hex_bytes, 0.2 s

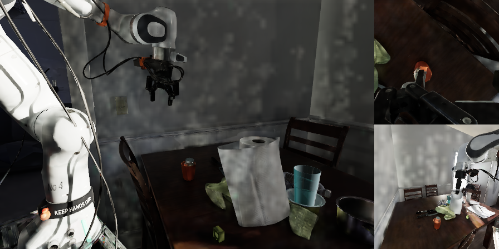R -110 88 830, -12 99 12, -85 -16 50, 88. Camera 497, 0 21 98, 100 2 0

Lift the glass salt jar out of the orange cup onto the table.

7307B38F882180A80000C
